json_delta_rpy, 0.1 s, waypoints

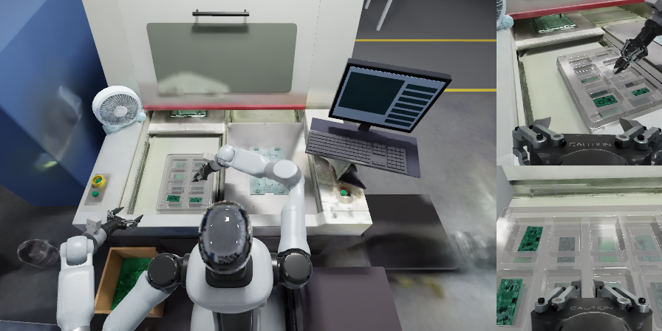R 543 236 11, -1 66 -75, 100 0 -1, 17. L 297 457 148, 76 -28 -59, -36 -93 -3, 101. Camera -192 -49 1239, 56 -1 -83, 0 -100 1

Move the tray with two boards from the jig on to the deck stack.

{"right": {"position": {"x": 1.5, "y": -0.7, "z": -3.9}, "rotation": {"roll": -0.4, "pitch": -0.4, "yaw": 0.1}, "grip": 0.00}}
